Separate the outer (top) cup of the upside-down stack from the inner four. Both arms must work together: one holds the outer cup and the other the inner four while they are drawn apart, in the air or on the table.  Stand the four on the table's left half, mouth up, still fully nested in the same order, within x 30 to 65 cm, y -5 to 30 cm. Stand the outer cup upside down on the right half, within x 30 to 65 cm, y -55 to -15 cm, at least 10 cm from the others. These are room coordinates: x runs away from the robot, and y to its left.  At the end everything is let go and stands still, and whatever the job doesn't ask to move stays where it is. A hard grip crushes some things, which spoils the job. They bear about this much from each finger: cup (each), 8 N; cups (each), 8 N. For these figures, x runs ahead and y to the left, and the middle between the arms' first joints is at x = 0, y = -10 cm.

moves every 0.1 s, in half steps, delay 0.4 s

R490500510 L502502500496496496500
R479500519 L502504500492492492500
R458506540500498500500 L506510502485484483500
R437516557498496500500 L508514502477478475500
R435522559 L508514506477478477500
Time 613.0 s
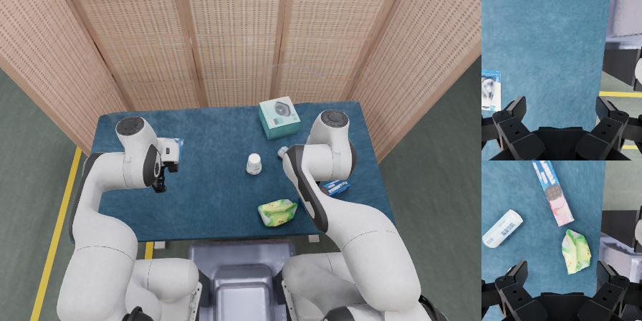C562 R555731358499600500503500400085e559646241 L428729354500600502507502400085e434647234

R431536565 L508516510475478477500
R429544569494500502500 L510516510475478477500
R429548571 L510516508475478475500
R427554571494500502500 L510516508475478475500
R427558571 L508514508475476475500
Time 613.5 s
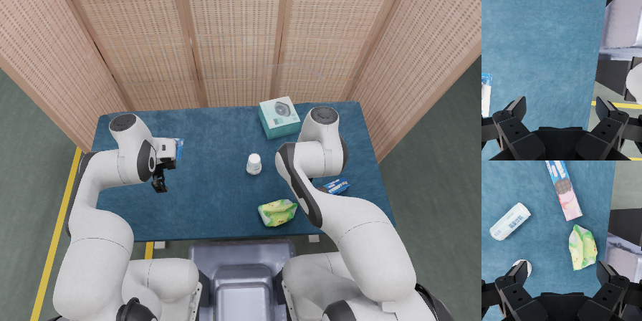C562 R547732364501600502507502400085e559644246 L429730354510599495515494401085e433645239

R425560570496500504500 L508514508475476475500
R441548555 L506510508479482481500
R443550553 L506508508479482481500
R441550555496502504500 L510508508479482481500
R433554561 L510510506477478477500
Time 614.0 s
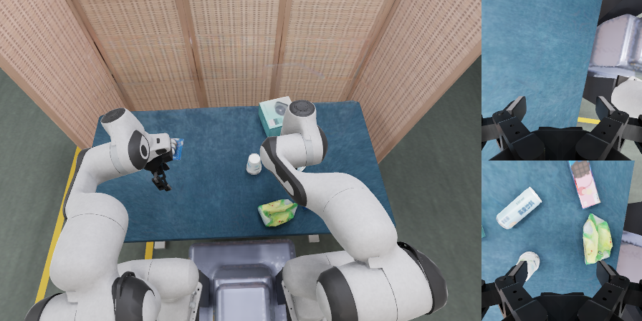C562 R536740375501600502510502400085e557640262 L430733354525596485525479406085e431642248

R442546549496502502500 L508508506481482481500
R439552551496500502500 L506510506481482481500
R439556555 L508510508479482479500
R435560563 L510510508477480477500
R449550552 L506508508481484481500
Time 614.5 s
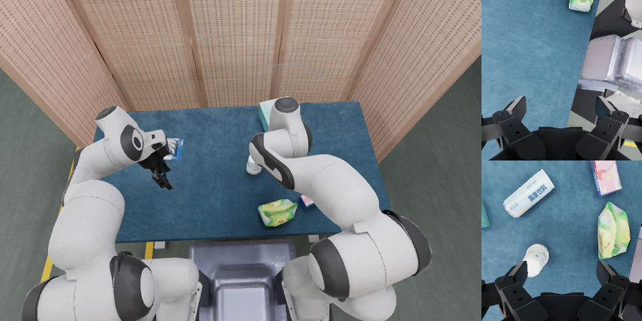C562 R527747384500600502512502401085e554639276 L431735355536591479531466411085e430640256

R452554550496500500500 L506508508481482481500
R458554548 L508508508481482481500
R460552546 L508506506481482479500
R464548542500500496500 L506506506481484481500
R470546537 L506504508481484481500
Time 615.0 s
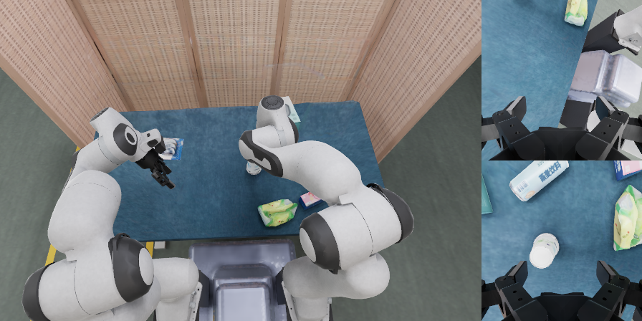C562 R518755391499600501513501401085e552640289 L432737356547584474535455418085e429639263

R476542531 L506504508483484483500
R481538525 L506502508485486485500
R485534521 L504502508487486485500
R487530519500500498500 L504500506487488487500
R487528517 L504500506487488487500
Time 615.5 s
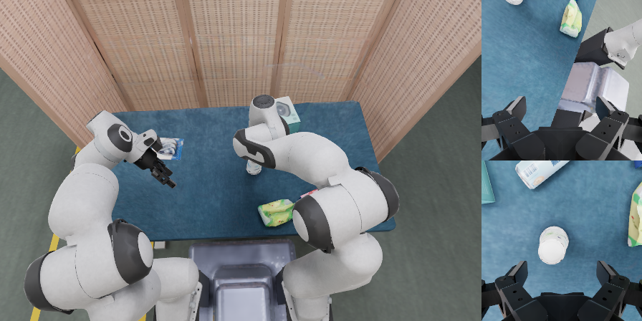C562 R512761397499600500514500401085e550642298 L433738356557578472537446424085e428639269

R491528516 L504500506487488487500
R493530514 L504500506487488485500
R493526512 L502500506489490487500
R496522510 L502498506492494492500
R496518510 L502498506494496494500
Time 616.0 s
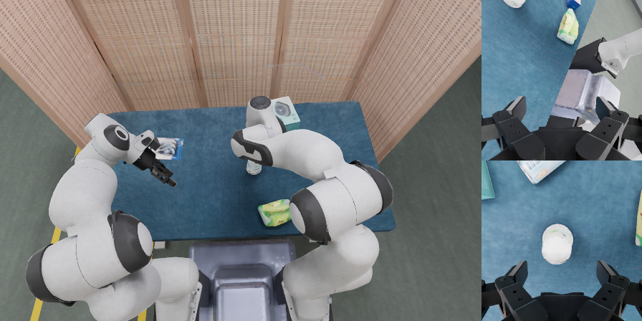C562 R510765399498600500515500401085e549644302 L434739356563572471538439430085e427639273

R496514510 L504496506494496494500
R496514510 L504494504494496494500
R496514510 L502498504496496496500
R496514508 L498500504
R496510506
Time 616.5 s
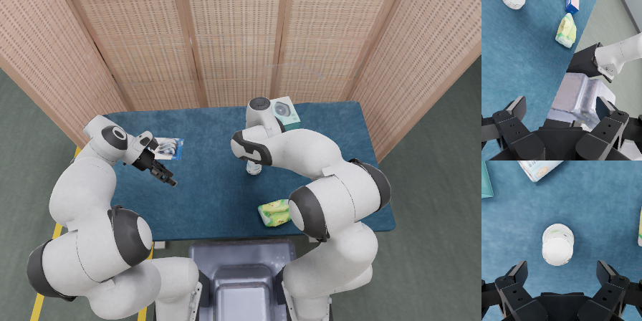C562 R510766399498600500515500401085e548645304 L434739356566569471538436433085e426639275

R498506504
hold
hold
R502496498
R502496498
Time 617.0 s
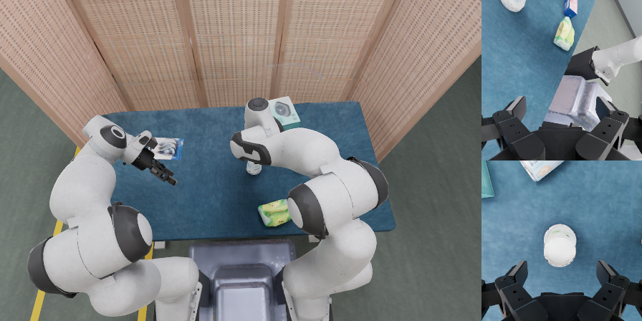C562 R509768400500600500515500401085e548645305 L434739357568567471538434435085e426639276

R502496498
R502496498
R502498498
R502498496
R502498496
R502498496
R502498496
R502498496
R502498496
R502498496
R502498496
R502498496
R504516498
R506536500
R506558502
R506578508
R504570510
R503572512
R501566514
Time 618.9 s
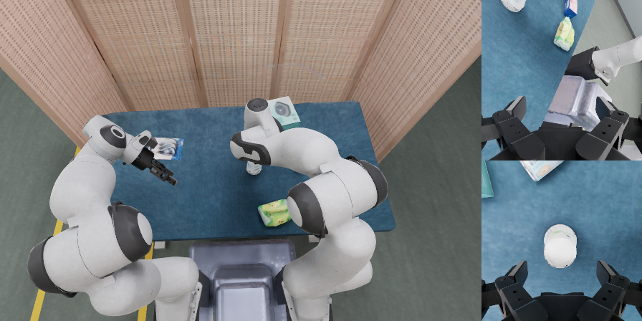C562 R510770400500600500515500401085e548646307 L434739357568567471538434435085e426639277

R501552514
R501550512
R499546512
R499540512
R501538512500502500479
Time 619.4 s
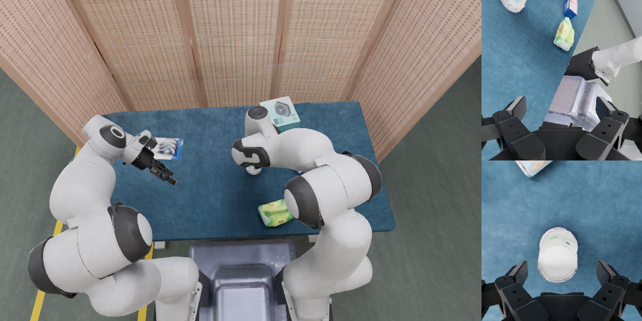C562 R510780400500600500515500401085e547648311 L434739357568567471538434435085e426639276

R502538510500502500479
R501536512500502500481
R499536512
R499538512
R499538512
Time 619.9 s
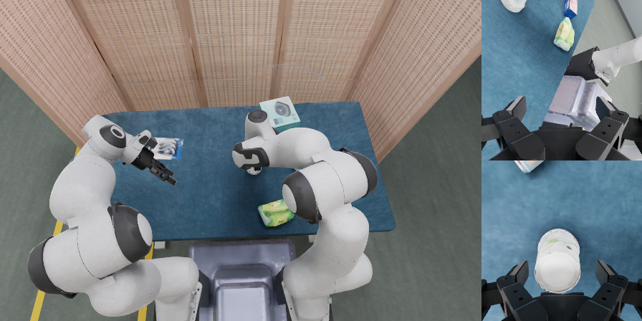C562 R510785400500600500514500401068e546650314 L434739357568567471538434435085e426639276

R499532512
R500526510
R499522512
R497518512
R499518512
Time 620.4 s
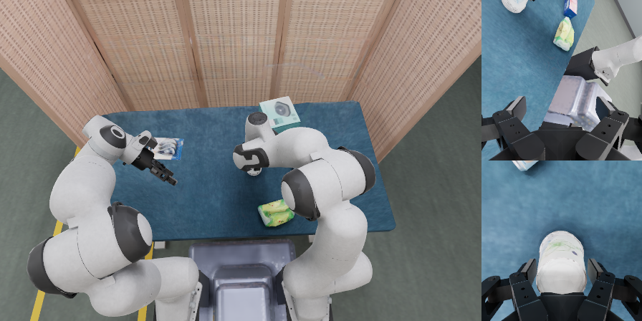C562 R510788400500600500514500401064e546651316 L434739357568567471538434435085e426639276

R497518512
R498516510
R498514510
R498508510
R498508508
R498508508
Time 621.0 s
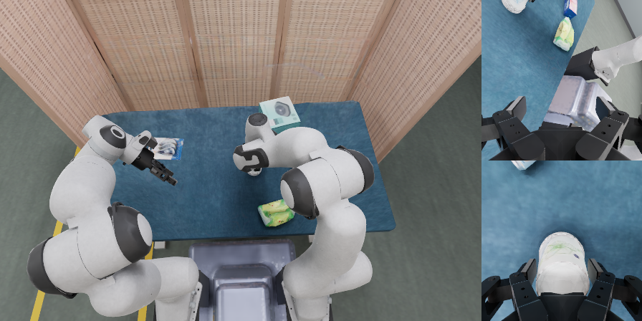C562 R510790400500600500514500401064e546652317 L434739357568567471538434435085e426639276

R498508506
R500508504
R500506504
R500496504 L500500500496498498500
R500486504 L500500500494496494500
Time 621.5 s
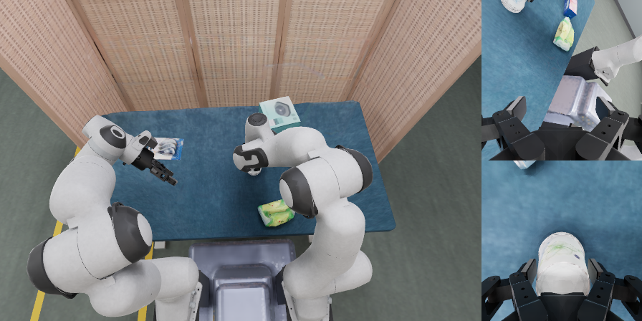C562 R510790401500600500514500401064e545652318 L434739357568567471538434435085e426639276

R498464504500500510500 L502500500489490487500
R498442502497500518500 L504500502483484481500
R498418496494500534500 L510506504477480475500
R500398490494498548500 L514512509473478473500
R503384476493498554500 L529520511473478471500
R502378464495498558500 L541526514471476469500
R499380446495498558500 L557528517471476469500
R493386434495496558500 L565528517471476469500
